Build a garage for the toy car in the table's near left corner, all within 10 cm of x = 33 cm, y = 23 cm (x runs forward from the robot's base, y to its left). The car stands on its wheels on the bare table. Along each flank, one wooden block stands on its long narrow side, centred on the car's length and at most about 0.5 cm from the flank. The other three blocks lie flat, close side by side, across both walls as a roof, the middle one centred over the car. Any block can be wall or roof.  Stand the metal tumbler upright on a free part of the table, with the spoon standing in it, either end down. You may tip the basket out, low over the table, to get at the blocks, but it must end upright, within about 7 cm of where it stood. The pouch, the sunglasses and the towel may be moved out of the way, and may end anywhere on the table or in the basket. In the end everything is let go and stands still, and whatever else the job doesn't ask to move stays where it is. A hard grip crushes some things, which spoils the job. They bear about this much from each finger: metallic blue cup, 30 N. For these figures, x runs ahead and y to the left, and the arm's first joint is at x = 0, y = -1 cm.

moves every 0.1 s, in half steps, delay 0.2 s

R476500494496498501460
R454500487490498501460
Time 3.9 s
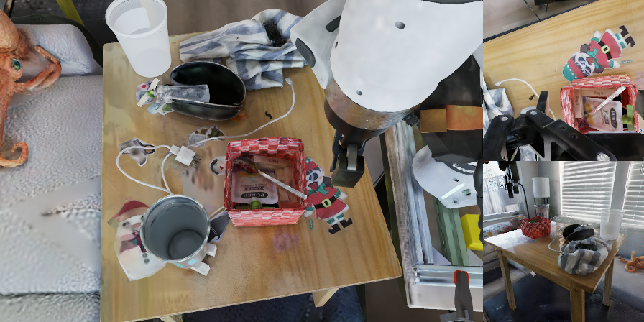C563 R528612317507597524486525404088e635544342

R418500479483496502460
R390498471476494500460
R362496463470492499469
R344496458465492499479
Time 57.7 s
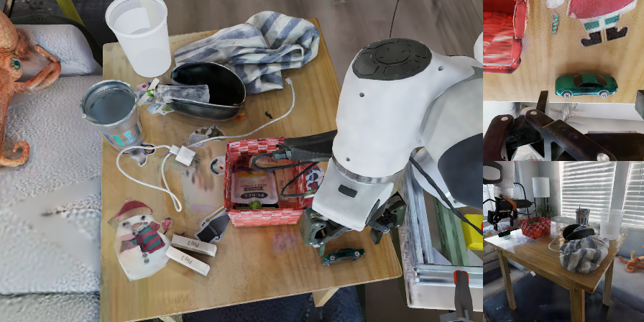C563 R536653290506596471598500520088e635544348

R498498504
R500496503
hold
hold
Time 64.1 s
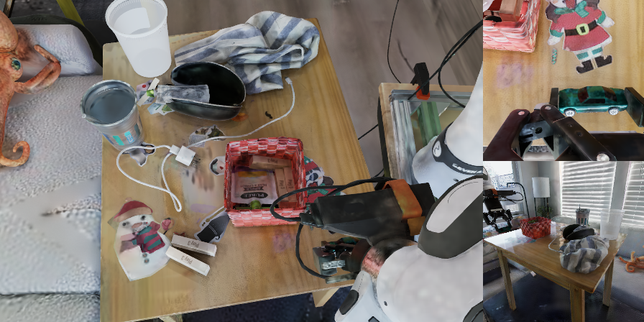C563 R536653293491588547599502515069e621543334

R488512486545504500490
R488520484544506499490
R491526481544506499490
R497538479537506497490
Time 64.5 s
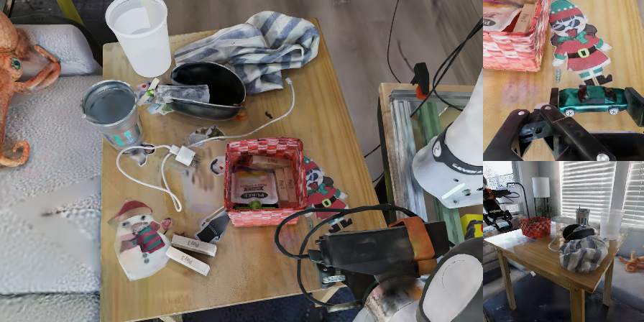C563 R534651294487571569599503515069e601544333

R500544479527506495490
R500544482522504494490
R499536487517504496490
R501530489517502498490
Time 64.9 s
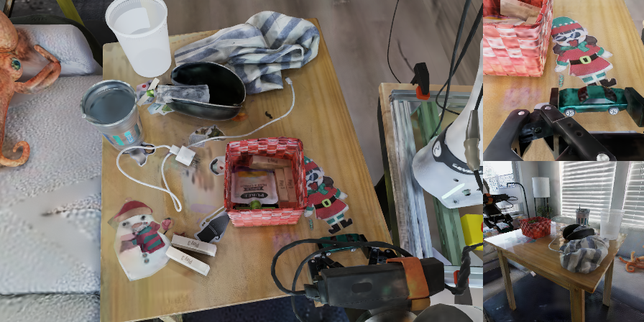C563 R533654294487556582599502514069e578551330

R502526490517502498490
R503520492513500499490
R503516492509500498490
R505512493
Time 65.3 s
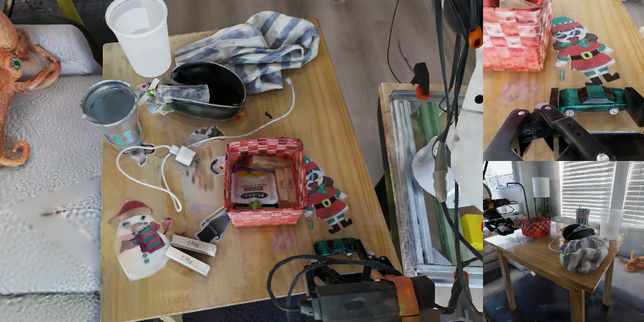C563 R533658293489549586599501512069e570557326

R503506495
R502504496
R502504496
R503506497
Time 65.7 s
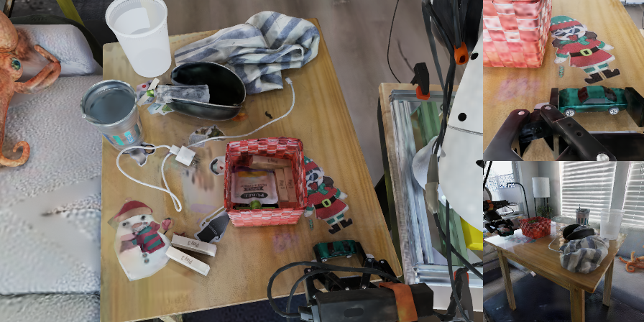C563 R533659293489548587599501512069e568559325

R503506497
R502504499
hold
hold
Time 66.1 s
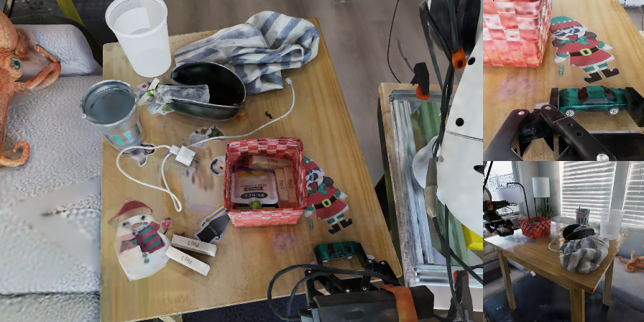C563 R533659292489547588599501512069e567560324

hold
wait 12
R500504500499500498520
R500504500499500498520
R500504500499500498520
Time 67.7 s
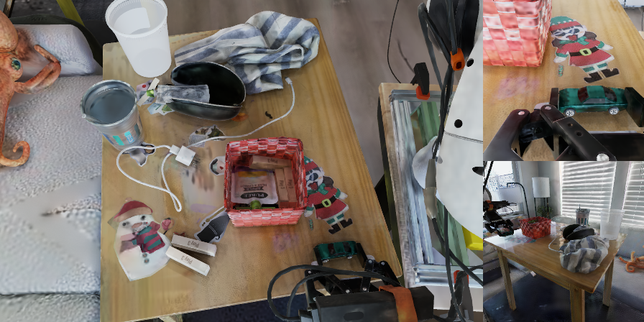C563 R533659292489546588599500512069e567560324

R500498503500500500513
R500490506
R498486504
R498486504
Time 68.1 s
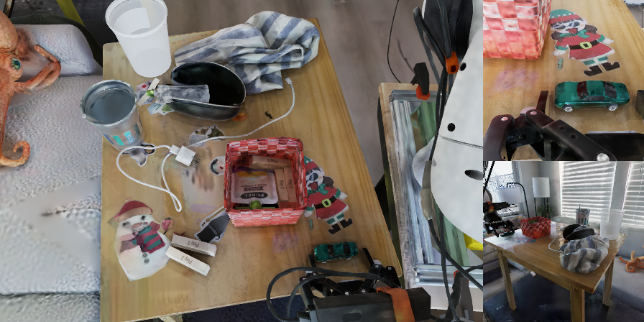C563 R534661291489548587599499513089e566561324

R498486504
R498486504
R500488506
R501490504
R503492503
R505484496
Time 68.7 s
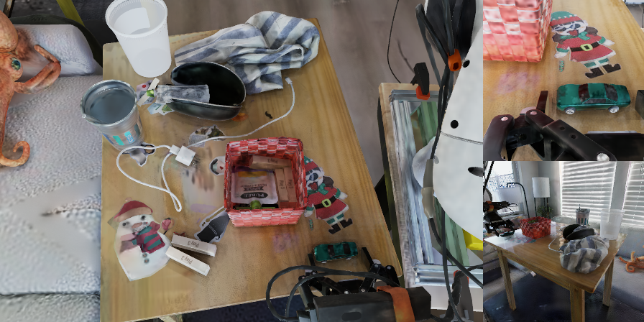C563 R533660292489548587599501512089e567560324

R507476486
R509458471
R509444455
R475428459477510501500
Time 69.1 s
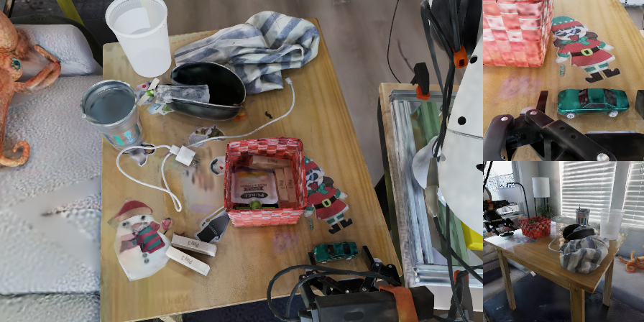C563 R533658292488547587599501513089e568559324

R441418469454522505500
R395438483436532505500
R360462494426536509500
R340486499421536510500
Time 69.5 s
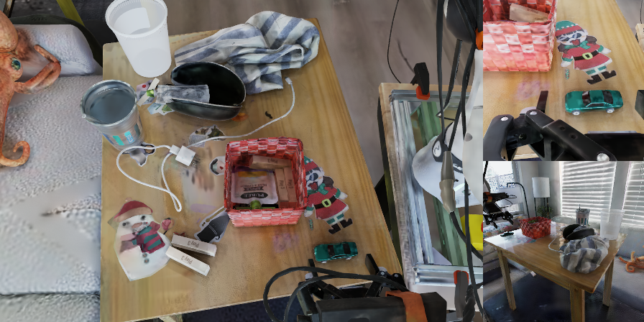C563 R530649286492556582600504508089e572556326

R339506497421536510500
R340514493423534512500
R341514487424534510500
R345512483424534510500
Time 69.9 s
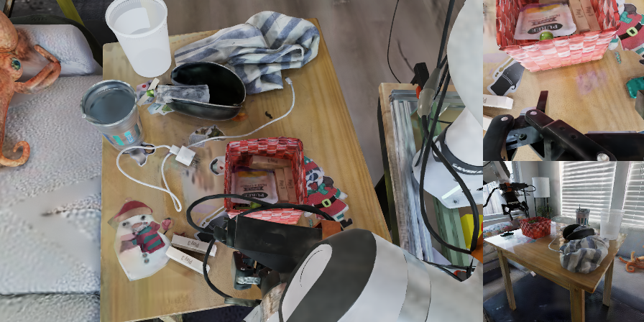C563 R506645287500583556599508486089e577551337

R347508482426534509500
R362508482433530508500
R375510479440526507500
R418536476459516501500
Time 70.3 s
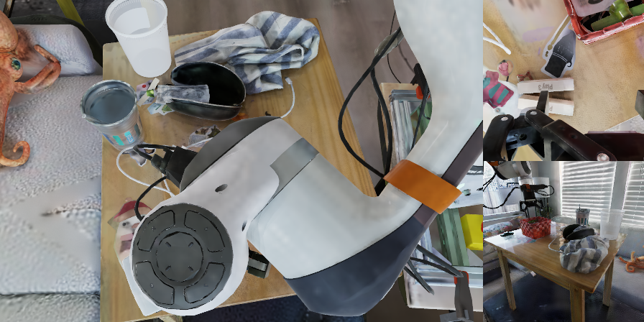C563 R483645288501598522594507467089e575551344

R454558474475508498500
R479566473485502498500
R490564474490502498500
R491556481494502500500
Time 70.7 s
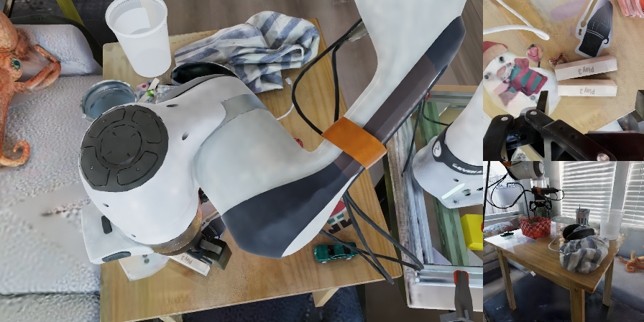C563 R471648288499600503591502458089e570553349

R493550485
R491538489
R492528491
R491522492
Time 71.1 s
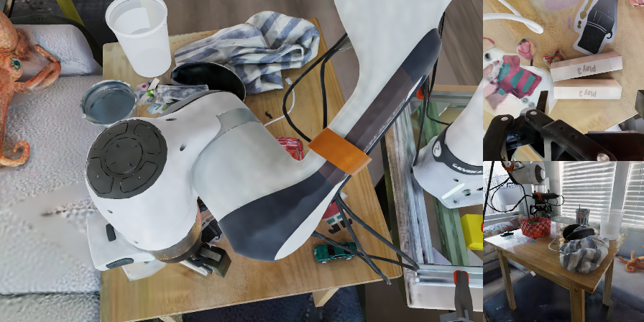C563 R472654286500600500591500459089e567555350

R491518492
R491518492
R491518492
R492518494
